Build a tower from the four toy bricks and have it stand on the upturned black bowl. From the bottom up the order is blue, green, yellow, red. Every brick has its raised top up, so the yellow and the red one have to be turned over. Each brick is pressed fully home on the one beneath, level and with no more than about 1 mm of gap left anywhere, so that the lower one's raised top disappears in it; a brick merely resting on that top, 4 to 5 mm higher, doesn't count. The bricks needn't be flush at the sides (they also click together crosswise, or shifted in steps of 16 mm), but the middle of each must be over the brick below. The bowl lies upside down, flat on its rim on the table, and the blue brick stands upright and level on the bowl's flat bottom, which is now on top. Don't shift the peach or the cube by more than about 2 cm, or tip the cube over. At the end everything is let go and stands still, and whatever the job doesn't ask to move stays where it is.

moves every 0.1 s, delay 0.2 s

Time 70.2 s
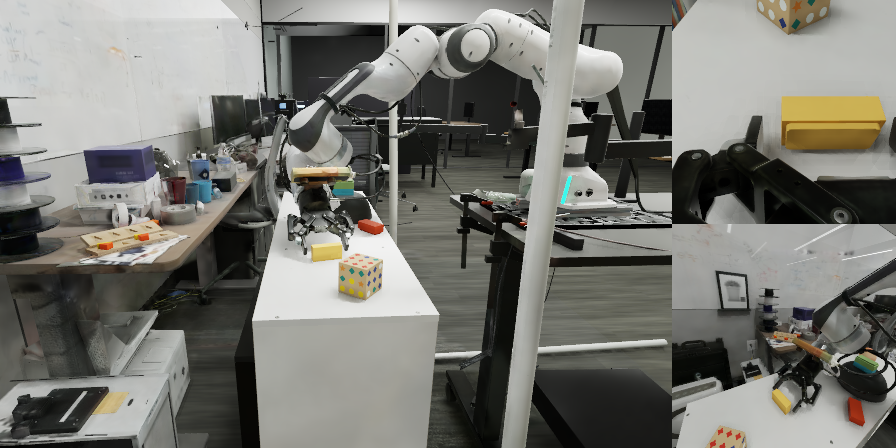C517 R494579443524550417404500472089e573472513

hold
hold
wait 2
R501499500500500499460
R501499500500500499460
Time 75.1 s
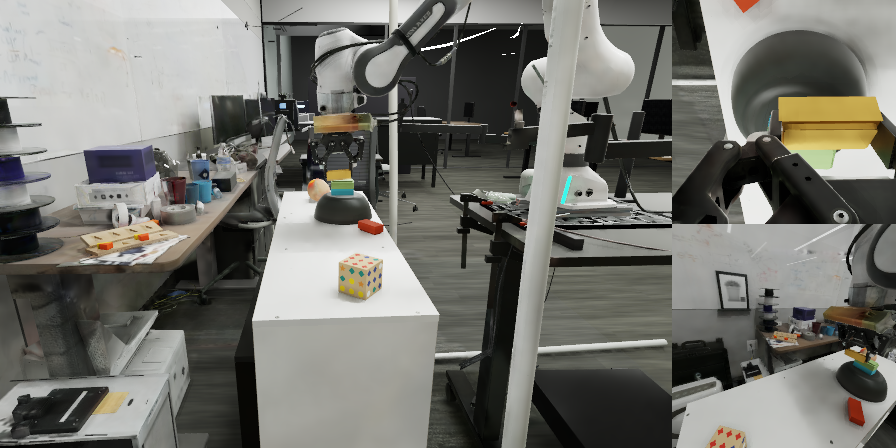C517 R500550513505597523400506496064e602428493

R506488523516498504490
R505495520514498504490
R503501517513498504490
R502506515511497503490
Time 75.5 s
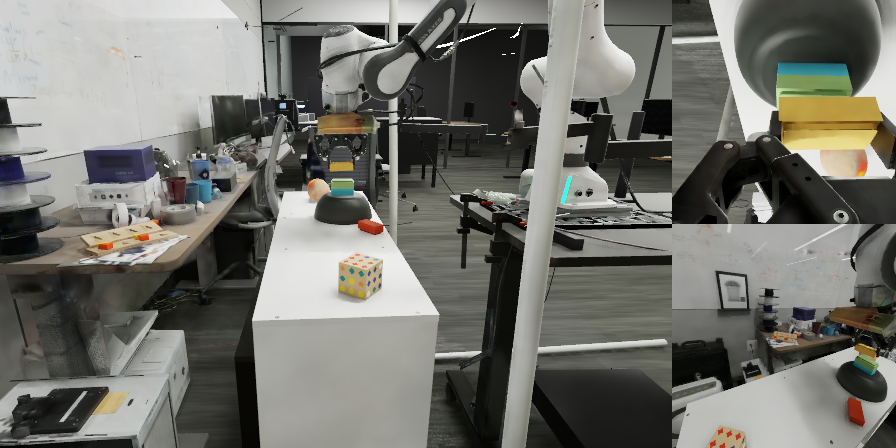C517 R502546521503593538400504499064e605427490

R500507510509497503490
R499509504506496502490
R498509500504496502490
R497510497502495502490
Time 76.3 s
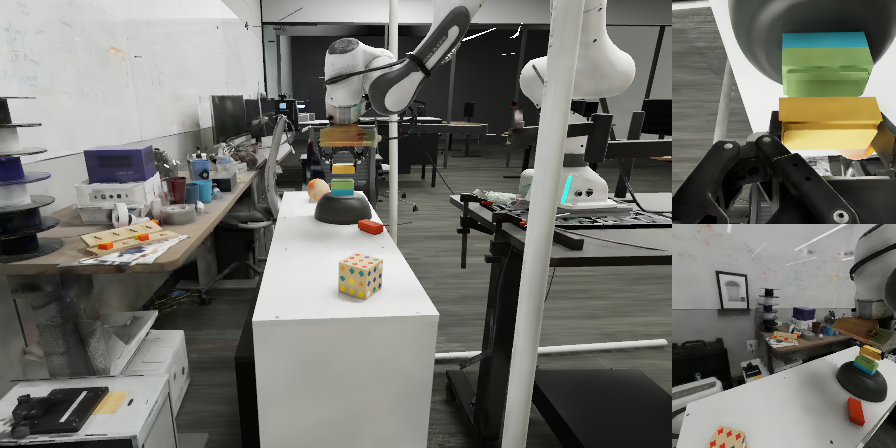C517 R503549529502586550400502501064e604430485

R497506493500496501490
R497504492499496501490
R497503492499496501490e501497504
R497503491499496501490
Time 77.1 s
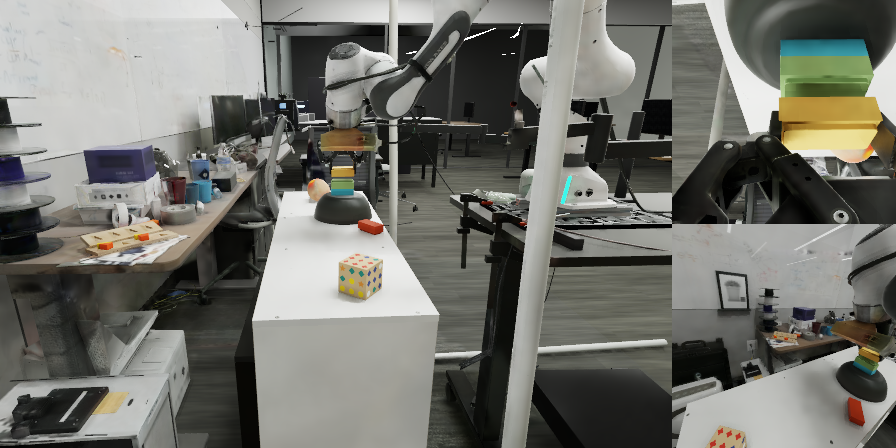C517 R503551528500586552400501499064e604431484

R502499500
R502498500
R502498499
R501498499
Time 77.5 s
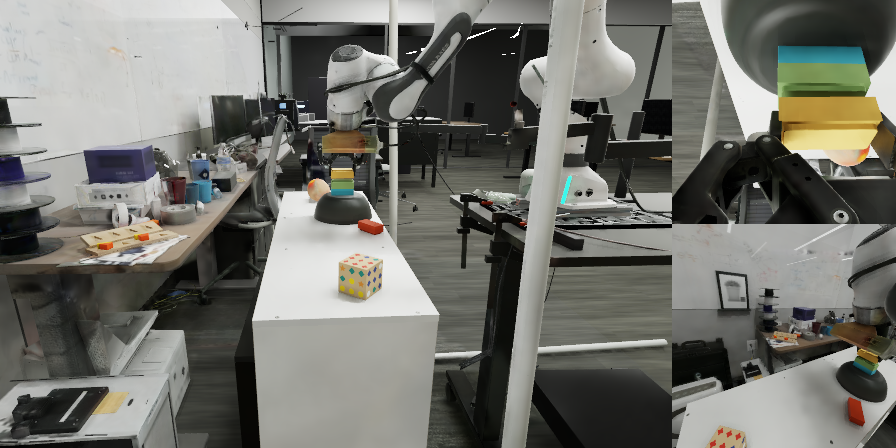C517 R502552528499586552400500497064e604431484

hold
hold
hold
hold
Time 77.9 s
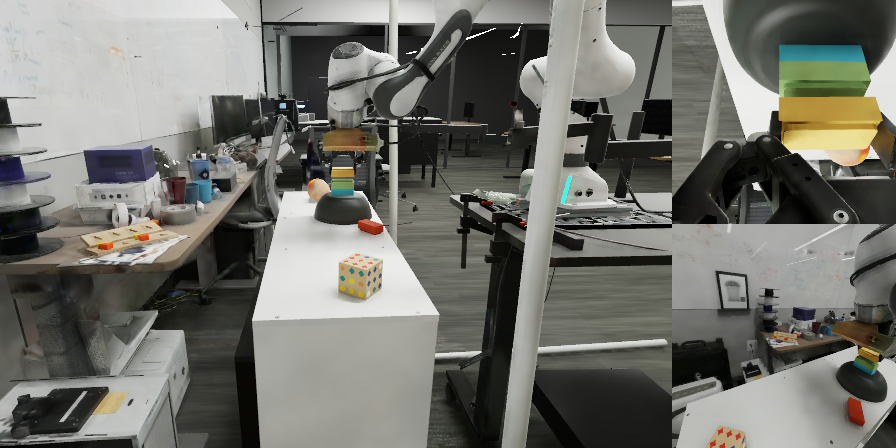C517 R503551527499586551400500497064e604430485

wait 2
R499502500
R499503500
R499505500
R498506501
R498506499
R497506498
R499506499
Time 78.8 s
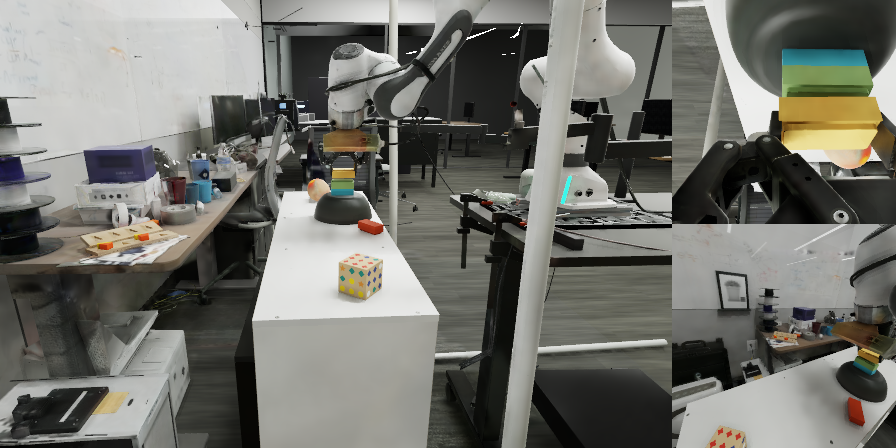C517 R503552527499586550400501497064e604430485

R501505501
R500505504
R499504506
R497503506
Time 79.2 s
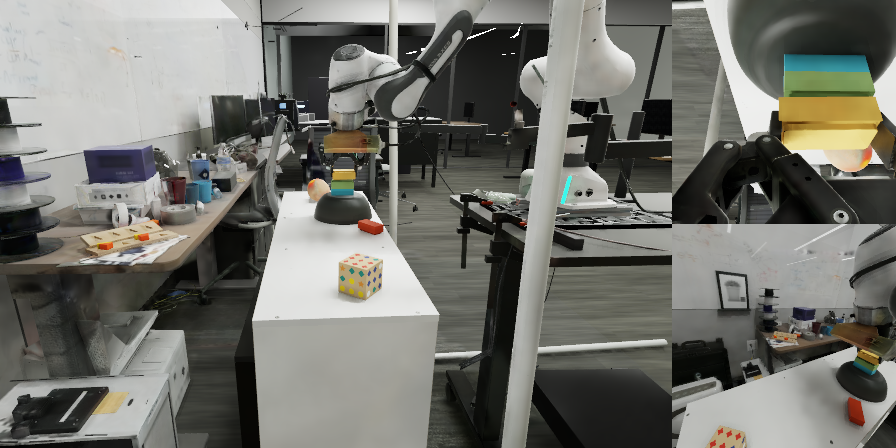C517 R504552526499587550400501497064e604430485

R494502506
R493502503
R493502501
R494503498
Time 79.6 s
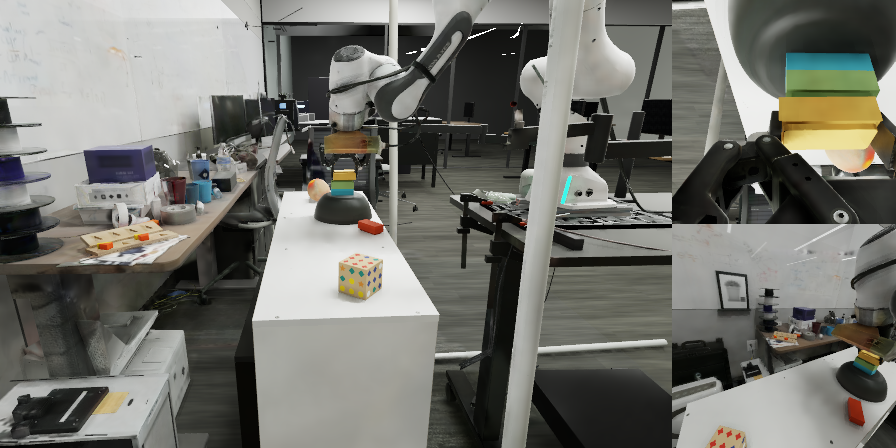C517 R504553527499587550400501497064e604430486

R495503497
R497503498
R498502500
R498502502
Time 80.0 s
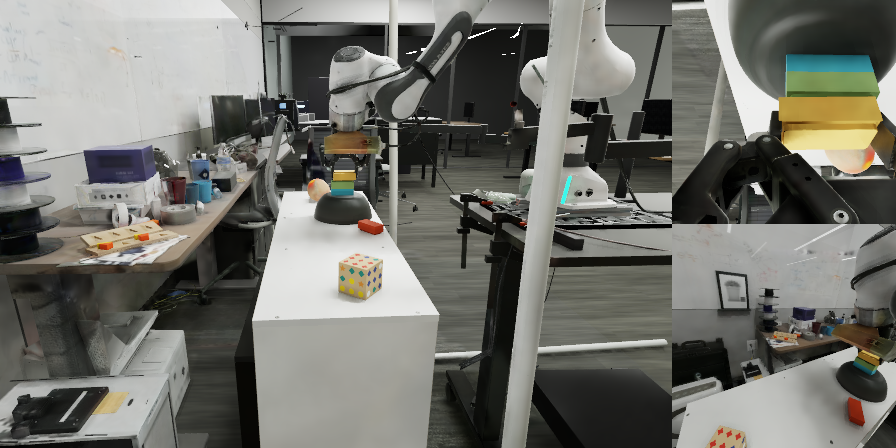C517 R504553527499587550400501497064e604430486

R498502504
R496502504
R495503505
R494503503
R493503502
R495503501
R496503501
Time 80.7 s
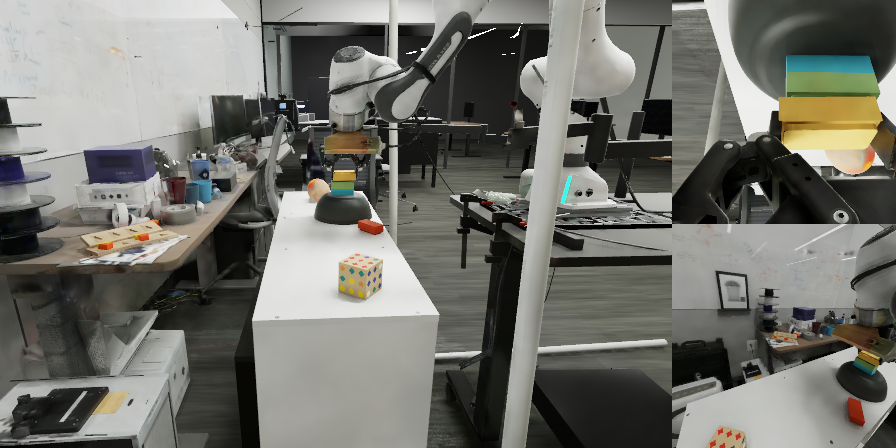C517 R504553527499587550400501497064e604430486

R496503501
R496503501
R496503501
R496503501
R496502501
R496502501
R497502501
R498502501
R500502501
R501502501
R502502500
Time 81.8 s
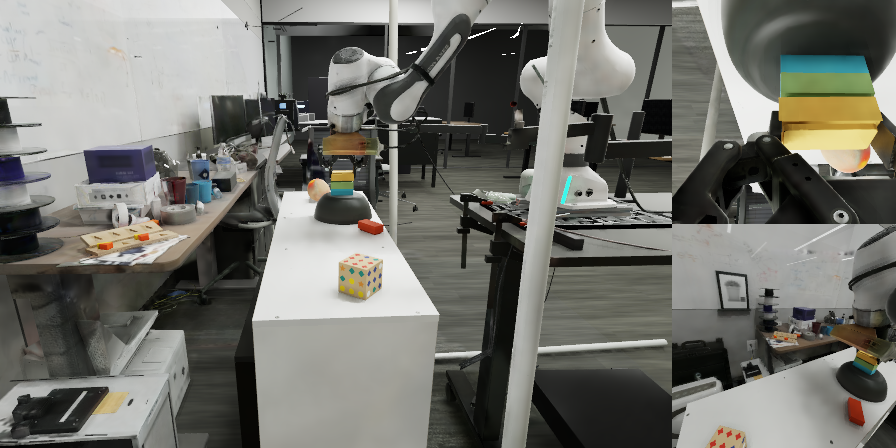C517 R502553527498586551400500497064e603431485

R502501499
R503501499
R503501499
R502501499
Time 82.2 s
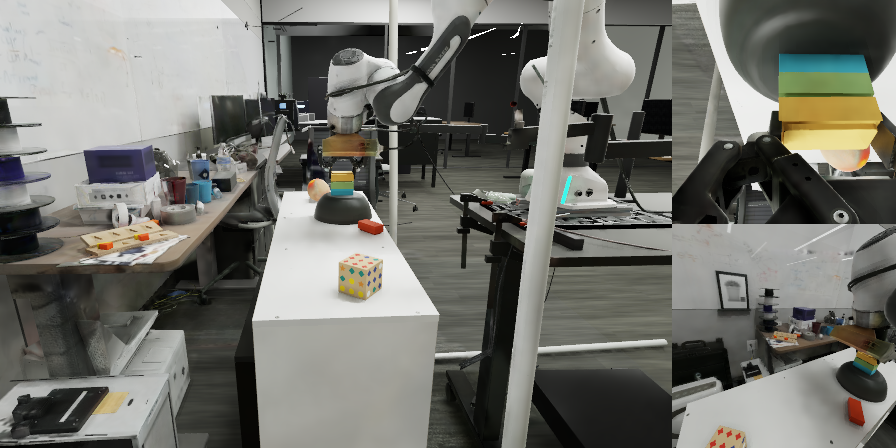C517 R502554528498586551400500497064e603432484

R502501499
R502501499
R503503499
R503505499
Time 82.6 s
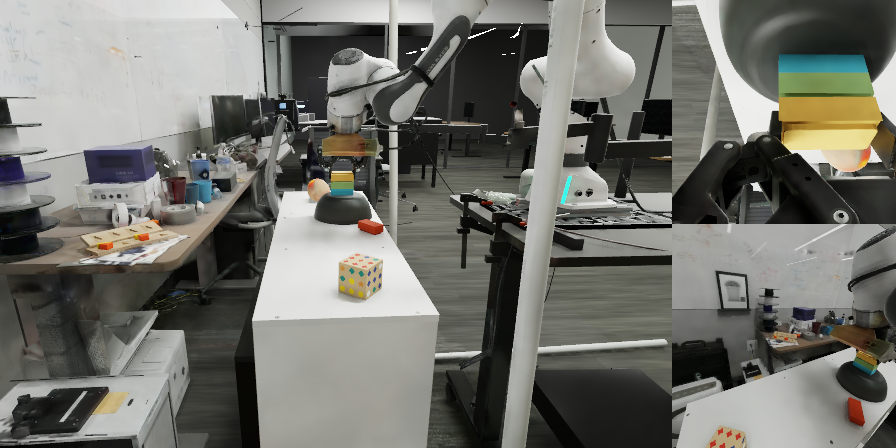C517 R502554528499586551400500497064e603432484

R504507499
R504509499
R504510499
R504508499
R504508499
R504508499
R504508499
R504508498
R504508498
R504508498
R504508499
R504508498
R504508498
R504508498
R504508498
R504508498
R504508499
R504508498
R504508498
R504508498
R504508498
R504508498
R504508498
R504508498
R504508498
R502502499500500500525
R501496500500500500525
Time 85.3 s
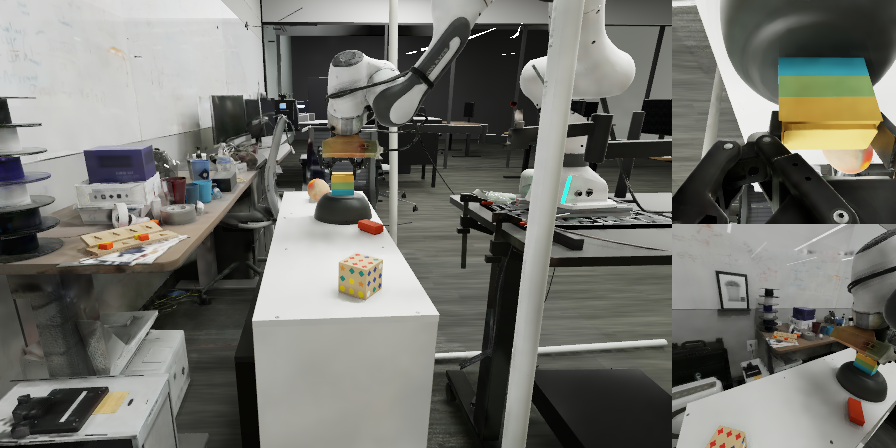C517 R503555528499586551400500498064e603432484

R501480494500499499525
R500463488500499499517
R502463483498493493508
R504468481497487487500
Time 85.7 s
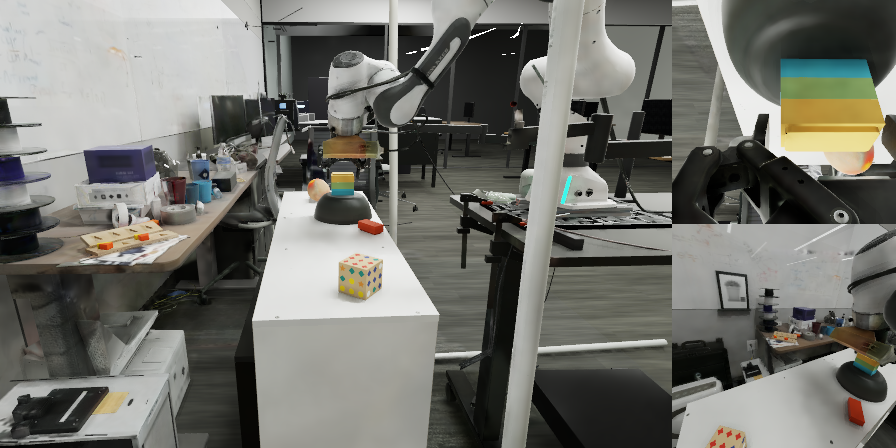C517 R503554527499586552400500498085e603432484

R506480483496482483500
R506489486495480481500
R506495487495479480500
R504497489495479479500
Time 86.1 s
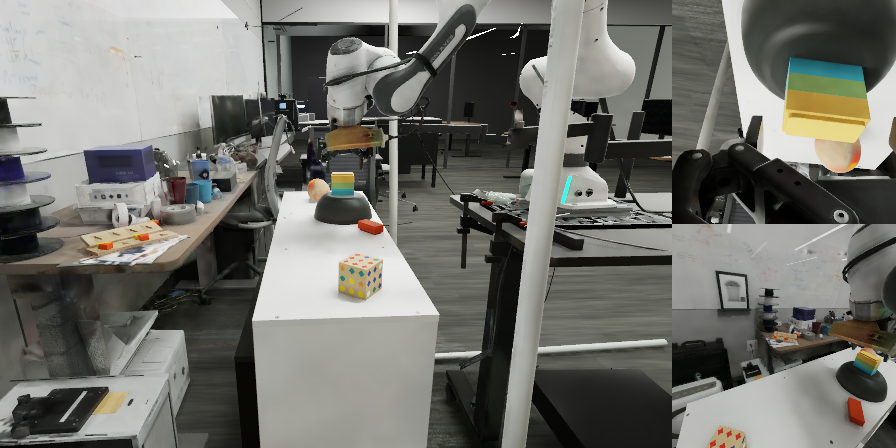C517 R504549521502586550402511486088e605430484

R503497489495478479500
R501496488495478480500
R501496488495478480500
R500497489495479480500
